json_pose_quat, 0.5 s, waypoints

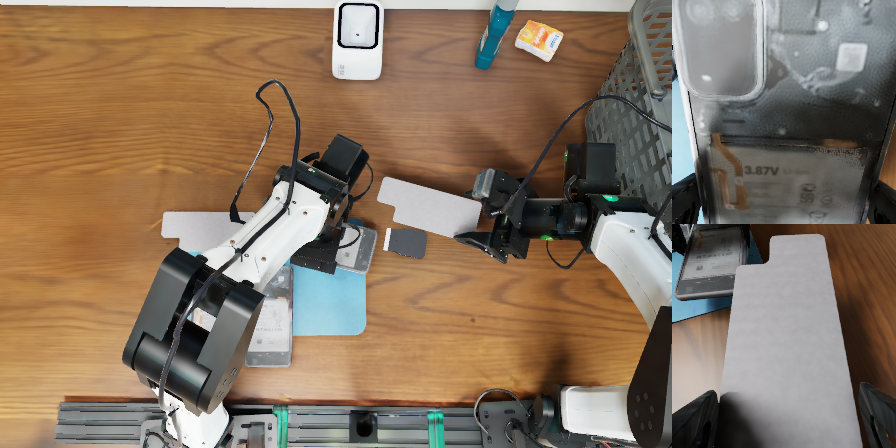R 302 -152 108, 27 75 -60, 94 -35 -1, 68. L 297 65 46, 4 -5 -100, 95 -31 5, 76. Camera 41 60 919, 31 -1 -95, -5 -100 0
{"right": {"position": [0.302, -0.152, 0.108], "rotation": [0.258, -0.737, -0.509, -0.362], "gripper": 0.068}, "left": {"position": [0.297, 0.065, 0.046], "rotation": [0.033, 0.808, 0.588, 0.000], "gripper": 0.076}}

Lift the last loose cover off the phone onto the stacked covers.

{"right": {"position": [0.304, -0.150, 0.113], "rotation": [0.270, -0.729, -0.507, -0.374], "gripper": 0.057}, "left": {"position": [0.263, 0.064, 0.065], "rotation": [0.040, 0.921, 0.387, -0.004], "gripper": 0.062}}
